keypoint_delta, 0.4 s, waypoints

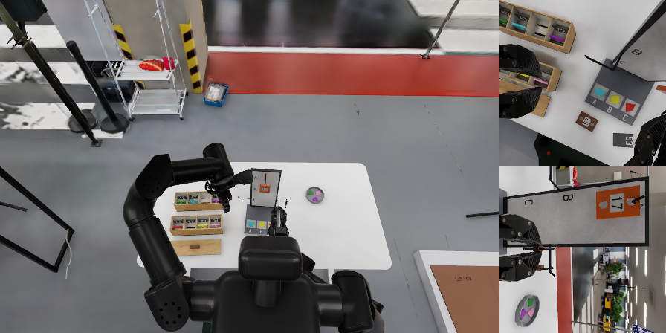R 133 1157 562, 8 16 98, 100 0 -8, 10. L -106 1108 545, 0 100 0, 37 0 -93, 17. Camera 1324, 0 82 57, 100 0 0

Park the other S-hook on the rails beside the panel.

R500500500510500499490500501 L509496498503500496499501504
